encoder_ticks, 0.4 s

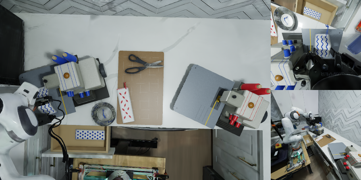R joints 86 10 -51 -100 7 108 12, 474 376 181, 1 0 -100, -35 94 0, 65. Camera 536 -60 1147, 3 0 -100, 7 -100 0
3025,2162,1471,907,2125,3275,2186,65

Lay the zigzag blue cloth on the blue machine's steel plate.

2997,2188,1480,875,2151,3324,2154,26
